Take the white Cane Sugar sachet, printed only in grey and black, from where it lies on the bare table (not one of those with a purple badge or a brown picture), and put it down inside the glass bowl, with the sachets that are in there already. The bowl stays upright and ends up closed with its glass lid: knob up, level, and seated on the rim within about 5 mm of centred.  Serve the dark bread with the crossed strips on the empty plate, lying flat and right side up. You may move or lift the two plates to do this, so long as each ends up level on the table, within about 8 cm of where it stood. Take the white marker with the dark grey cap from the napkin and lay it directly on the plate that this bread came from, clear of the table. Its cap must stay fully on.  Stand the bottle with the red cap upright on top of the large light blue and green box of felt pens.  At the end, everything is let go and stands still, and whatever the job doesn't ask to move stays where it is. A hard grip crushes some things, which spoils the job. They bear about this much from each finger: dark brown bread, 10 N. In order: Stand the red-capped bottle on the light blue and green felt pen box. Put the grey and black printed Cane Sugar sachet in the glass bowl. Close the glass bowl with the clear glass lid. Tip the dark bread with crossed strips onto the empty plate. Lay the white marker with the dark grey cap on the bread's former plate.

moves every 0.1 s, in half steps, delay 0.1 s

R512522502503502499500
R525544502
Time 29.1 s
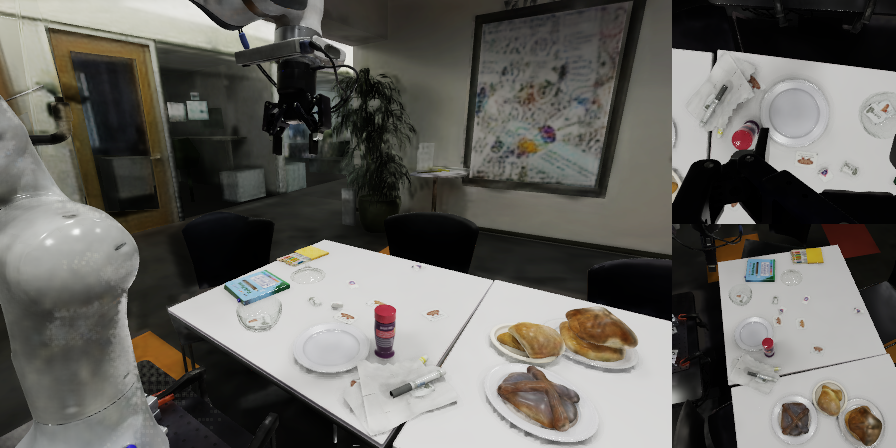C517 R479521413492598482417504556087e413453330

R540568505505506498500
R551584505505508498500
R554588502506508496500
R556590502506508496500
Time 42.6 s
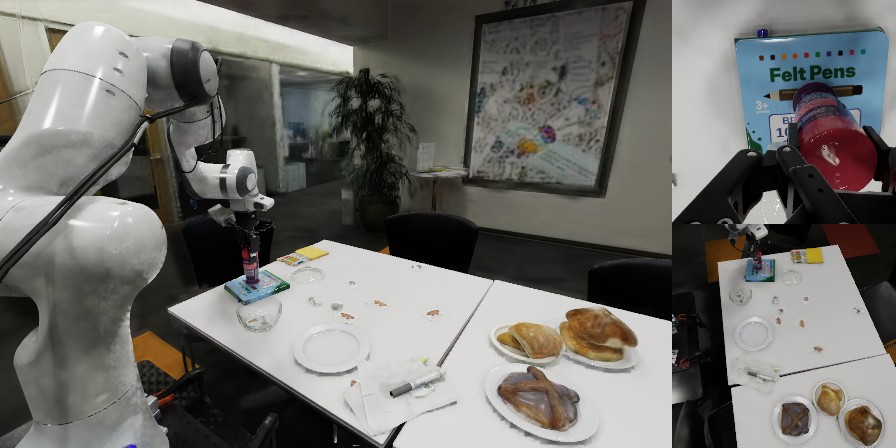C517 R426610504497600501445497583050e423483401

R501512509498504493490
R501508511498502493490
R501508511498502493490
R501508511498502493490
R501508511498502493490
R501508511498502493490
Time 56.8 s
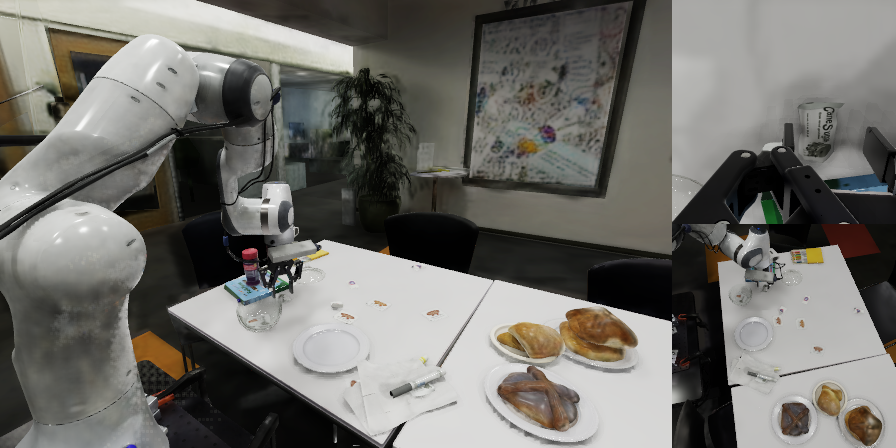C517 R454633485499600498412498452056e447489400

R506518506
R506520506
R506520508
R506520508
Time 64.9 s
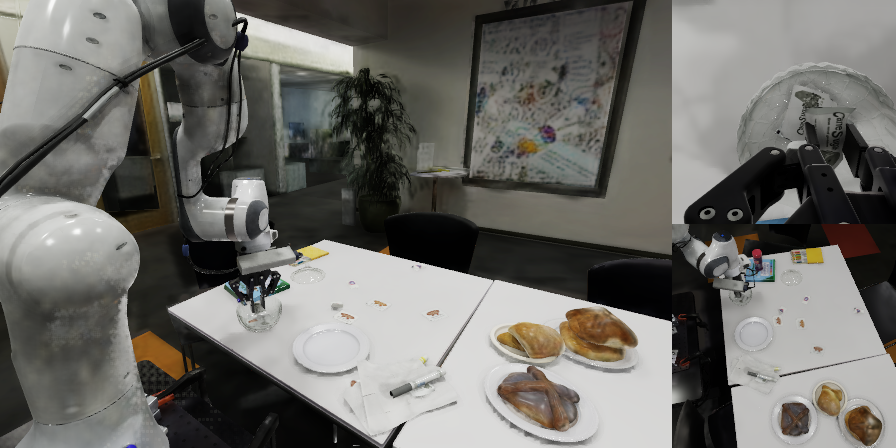C517 R443624450498600500412498452026e439468381

R502532518
R505532516
R504534514
R504536514
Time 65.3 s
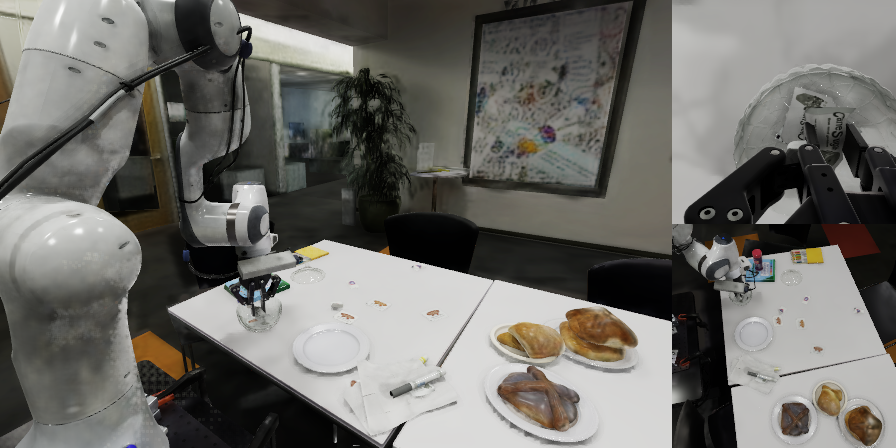C517 R443627450498600500413498452026e440470383

R504536514
R504532514
R504526514
R504520514
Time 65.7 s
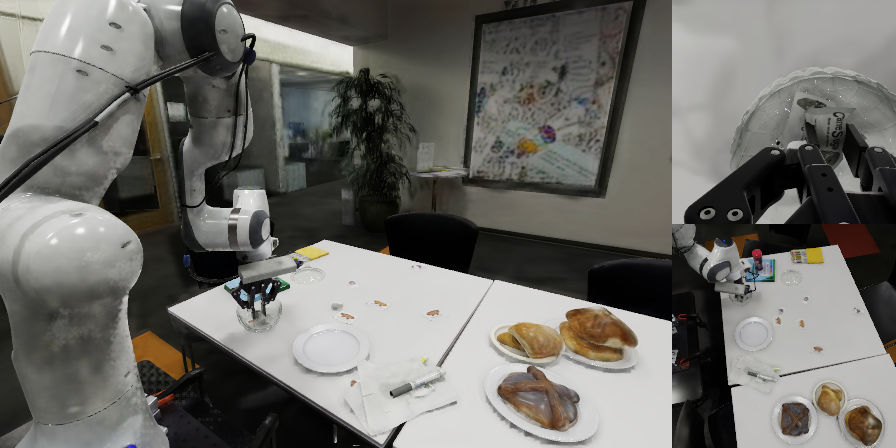C517 R443630450498600500413498452026e441472385

R504516514
R504514514
R502514511
R502510507
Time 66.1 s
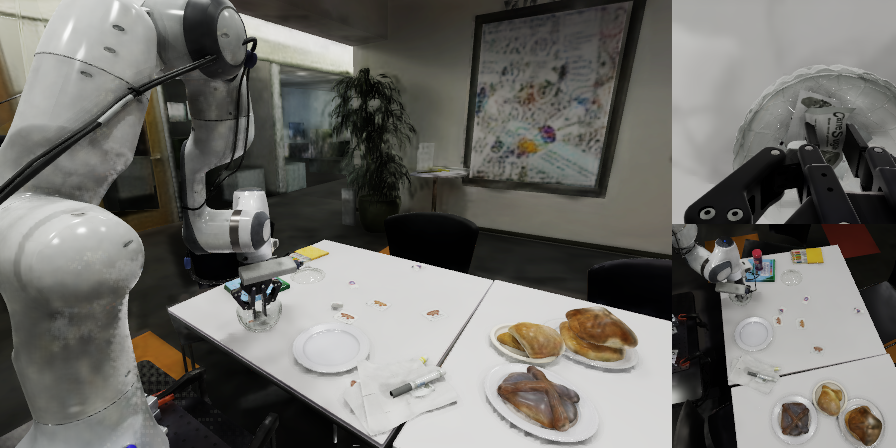C517 R443631451499600500412499452026e441473386

R501506504
hold
hold
hold
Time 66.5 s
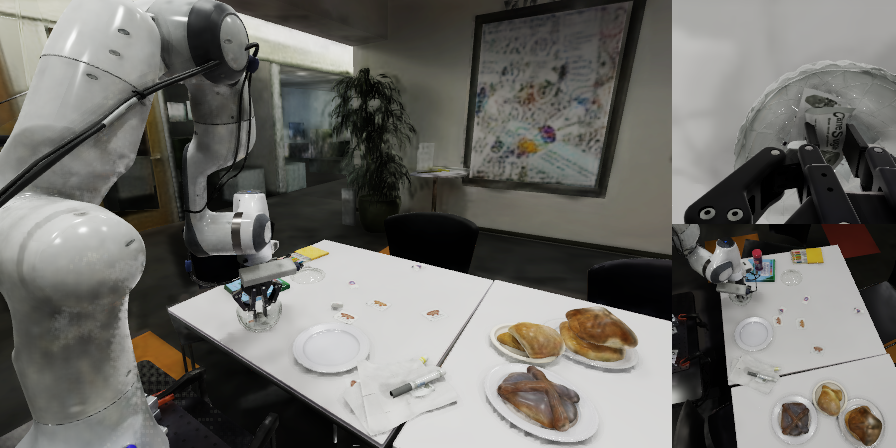C517 R443632452499600500412499452026e441474388

hold
R501498498
R501498498
R501498498
R501498498
R501498498
R501498498
R501498498
R501498498
R501498498
R501498498
R501498498
R501498498
R501498498
R501498498
R501498498501498498514
R501498498501498498514
R499498497500500500514
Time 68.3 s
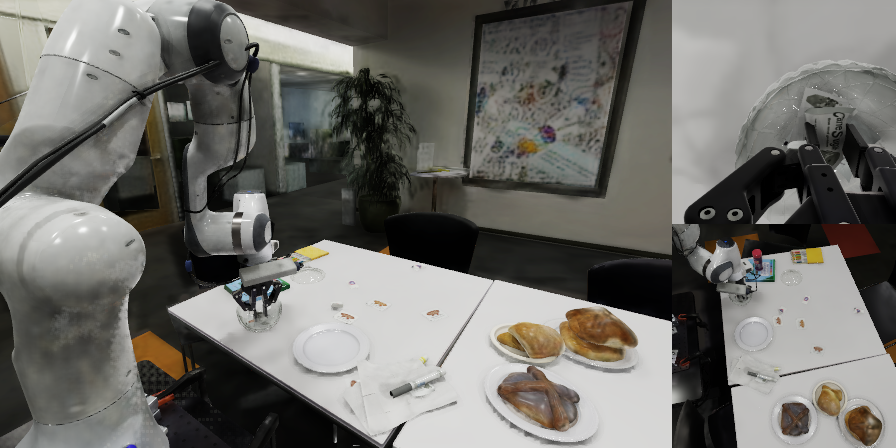C517 R444632452500600500412500452029e441474388

R497498497500500500507
R497498497
hold
hold
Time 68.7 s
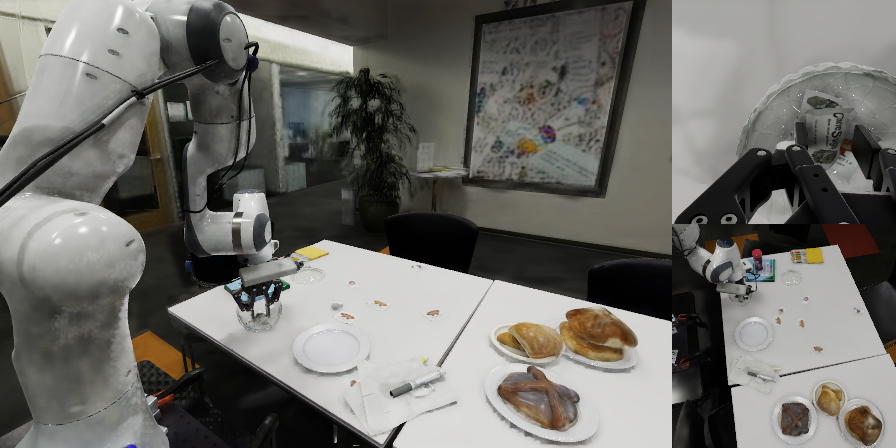C517 R444632452500600500412500452040e441474387

hold
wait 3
R499472502
R499446502
R504406512500504500500
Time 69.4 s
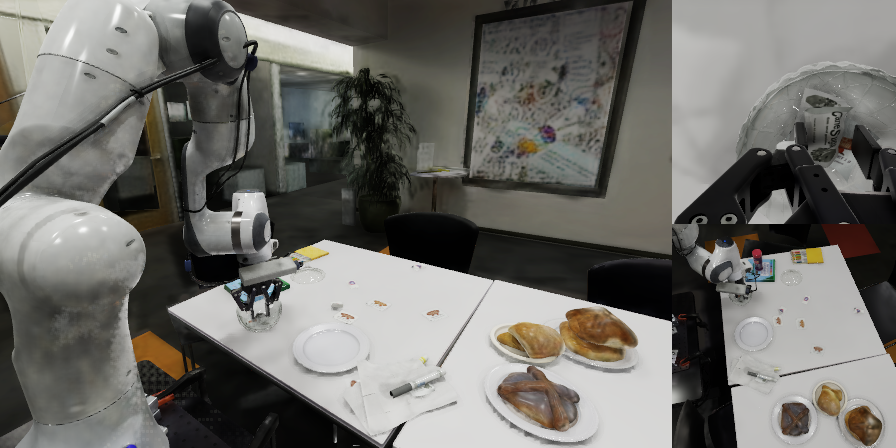C517 R443631452500600501412500452040e440472386

R508378520497508501500
R520398541496514501500
R529430558496518501500
R531466576495522502500
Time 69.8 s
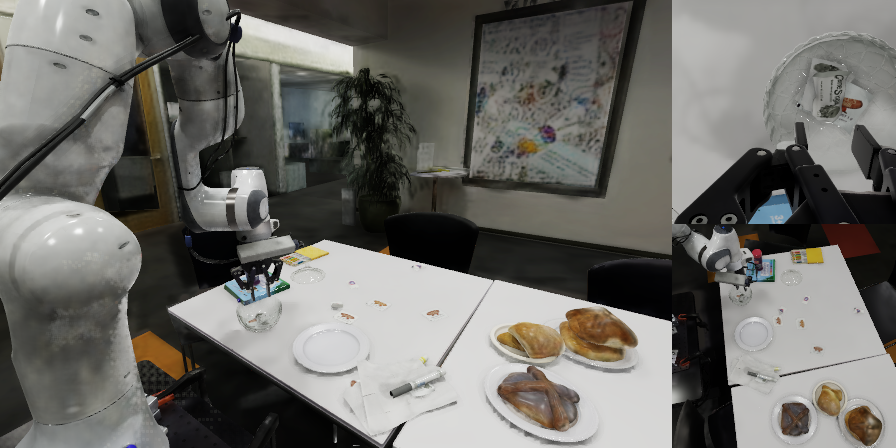C517 R445617458501600502410502457040e437467379

R521494562494520504500
R518510572494522506500
R519518580494526506500
R525518595494528506500
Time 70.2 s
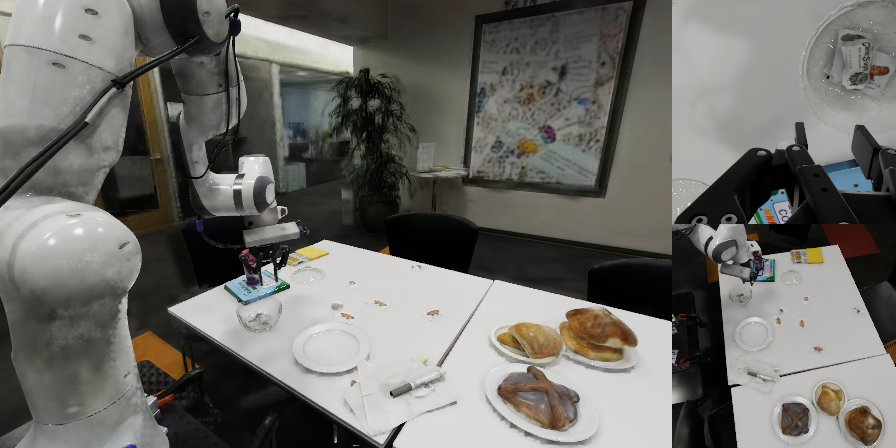C517 R449611466502600503406503466040e437467380

R520518579494522506500
R520520583494522506500
R524520586494526506500
R527518596494528506500
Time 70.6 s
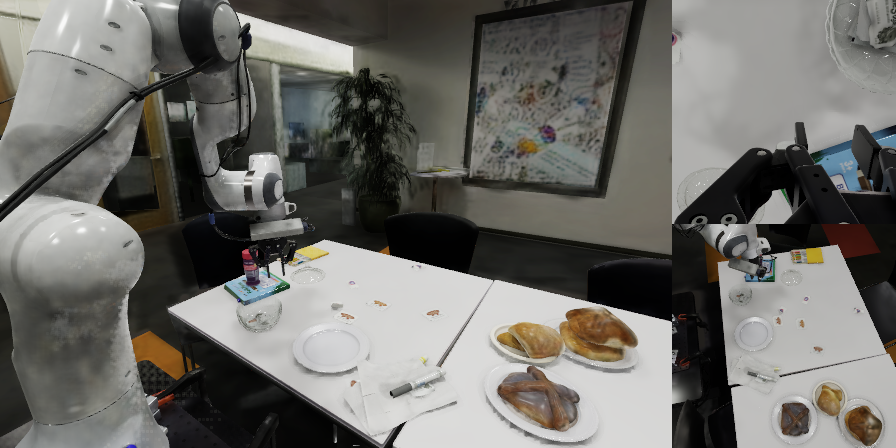C517 R453611477502600503403503477040e440472386

R520518579494522506500
R521520581494524506500
R524522586492526504500
R529520596492528504500
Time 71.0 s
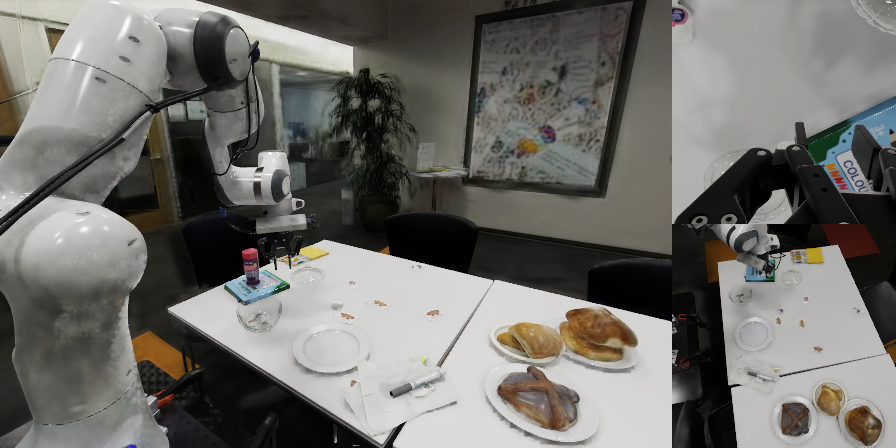C517 R456611488502600503401502489040e441477391

R522522579494522504500
R523524582494522506500
R524526584494526506500
R529524594494530506500
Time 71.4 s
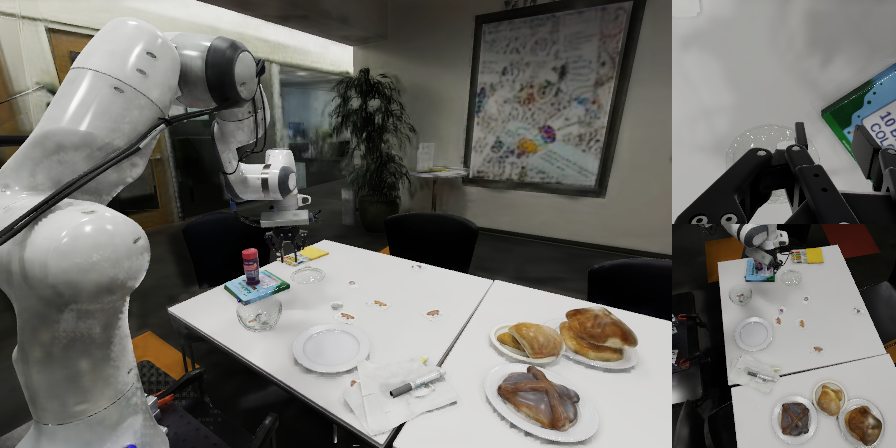C517 R460610500502600503400502500040e442483397

R522524577494522506500
R522526577494522506500
R524528574494522506500
R524526574494522504500
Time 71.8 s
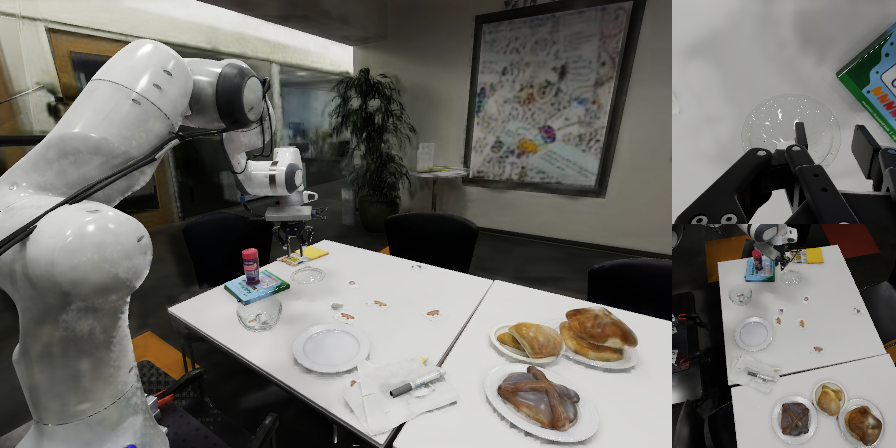C517 R463610510502600502401502511040e442492403

R522528567494520504500
R517528556494518504500
R511530537494512506500
R509528530496510507500
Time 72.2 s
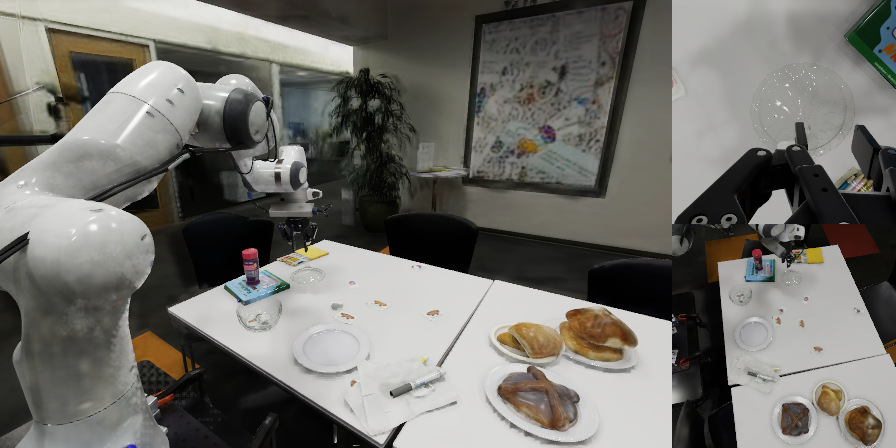C517 R466609519502600502402502520040e442500408

R508528526496510507500
R509526522494510504500
R510524520494510504500
R508526520494508504500
